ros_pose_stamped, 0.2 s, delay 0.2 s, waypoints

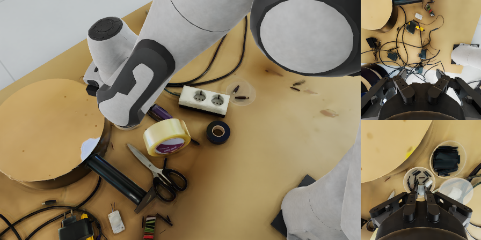R 531 -207 28, -1 0 -100, 45 -90 0, 16. L 329 319 312, 0 0 -100, -100 -1 0, 85. Camera 151 0 750, 32 -35 -88, -74 -67 -1
right_pose: {position: {x: 0.5313, y: -0.2075, z: 0.0284}, orientation: {x: 0.973, y: 0.229, z: -0.004, w: 0.001}}
right_gripper: {position: 0.0165}
left_pose: {position: {x: 0.3287, y: 0.3187, z: 0.3115}, orientation: {x: -0.709, y: 0.705, z: 0.001, w: 0.000}}
left_gripper: {position: 0.0850}

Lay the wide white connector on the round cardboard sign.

right_pose: {position: {x: 0.5301, y: -0.2079, z: 0.0391}, orientation: {x: 0.973, y: 0.233, z: -0.005, w: -0.002}}
right_gripper: {position: 0.0001}
